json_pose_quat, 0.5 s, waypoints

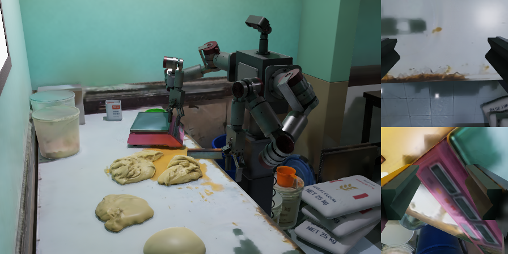R 296 -369 155, 11 -6 -99, 53 -84 11, 46. L 323 464 210, 3 -1 -100, -3 -100 1, 82. Camera 943 1674 907, -32 -88 -34, -94 35 0
{"right": {"position": [0.296, -0.369, 0.155], "rotation": [0.044, 0.958, 0.281, 0.047], "gripper": 0.046}, "left": {"position": [0.323, 0.464, 0.210], "rotation": [0.007, 1.000, -0.014, 0.016], "gripper": 0.082}}

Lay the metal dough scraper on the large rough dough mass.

{"right": {"position": [0.244, -0.283, 0.112], "rotation": [0.018, 0.998, -0.014, 0.060]}}
